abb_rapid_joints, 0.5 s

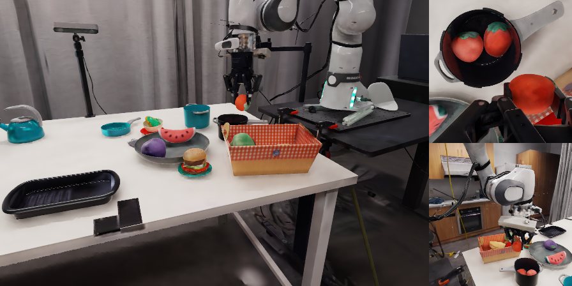R joints -37 8 32 -146 5 154 -38, 459 -25 156, 3 11 -99, -46 88 8, 44. Camera 990 777 392, -43 -82 -38, -88 47 0
MoveAbsJ [-37.5,7.8,31.8,-146.2,5.0,153.9,-38.1], vmax, fine, tool0;
g_MoveTo 43.8;

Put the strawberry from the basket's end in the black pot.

MoveAbsJ [-36.4,13.8,25.9,-141.5,-13.1,153.5,-43.5], vmax, fine, tool0;
g_MoveTo 3.2;
